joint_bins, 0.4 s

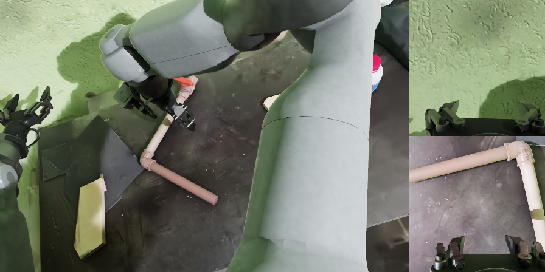R joints 29 60 -87 84 11 -23 -67, 490 -122 125, -2 -7 -100, 84 53 -5, 63. L joints 54 -79 -31 -98 -5 30 9, 653 224 254, 96 -13 -25, -14 -99 0, 89. Camera 71 -239 854, 44 9 -89, -25 -94 -22

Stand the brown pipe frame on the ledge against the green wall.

120 155 125 100 118 143 132 178 128 128 128 128 128 128 128 255
